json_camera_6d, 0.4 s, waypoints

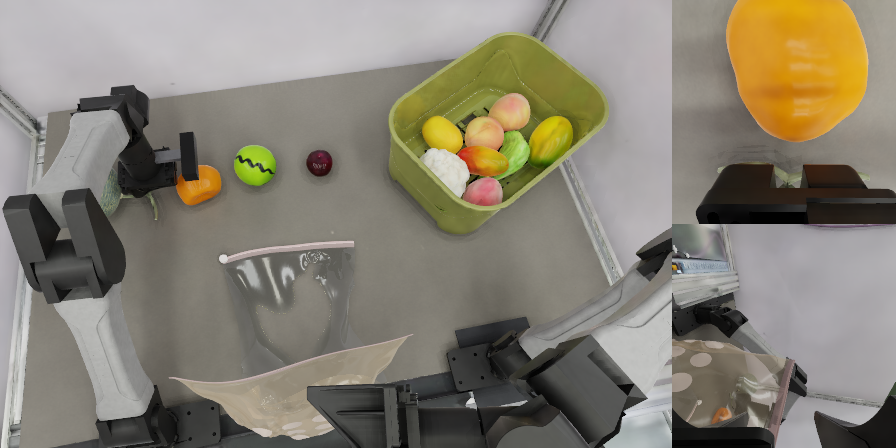R -8 173 443, -98 9 16, -19 -35 -92, 73. L -404 -62 883, -7 40 91, 19 90 -39, 2. Camera 826, 1 -38 -92
{"right": {"position": [-0.008, 0.173, 0.443], "rotation": [0.024, 0.931, -0.365, -0.186, -0.354, -0.916], "gripper": 0.073}, "left": {"position": [-0.404, -0.062, 0.883], "rotation": [0.980, -0.145, 0.135, 0.186, 0.903, -0.387], "gripper": 0.002}}

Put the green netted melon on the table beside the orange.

{"right": {"position": [-0.008, 0.173, 0.444], "rotation": [0.024, 0.931, -0.365, -0.187, -0.354, -0.916], "gripper": 0.074}, "left": {"position": [-0.411, -0.057, 0.896], "rotation": [0.982, -0.136, 0.133, 0.178, 0.902, -0.394], "gripper": 0.000}}
